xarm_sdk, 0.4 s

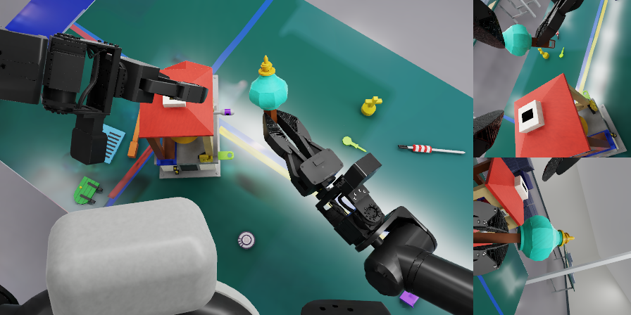R 411 -156 297, 78 63 -4, 59 -75 -29, 14. L 425 -5 382, 31 -54 -78, 42 82 -39, 86. Camera 78 -111 1114, 29 2 -96, 6 -100 0
right.set_servo_cartesian([411.5, -156.3, 296.7, -97.9, -73.1, -43.4])
right.set_gripper_position(129)
left.set_servo_cartesian([424.6, -5.5, 381.7, -153.4, 28.8, 166.5])
left.set_gripper_position(787)

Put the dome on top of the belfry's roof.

right.set_servo_cartesian([404.7, -143.5, 313.2, -89.4, -72.3, -50.6])
right.set_gripper_position(0)
left.set_servo_cartesian([421.5, -66.9, 389.7, -148.5, 32.1, 163.2])
left.set_gripper_position(784)
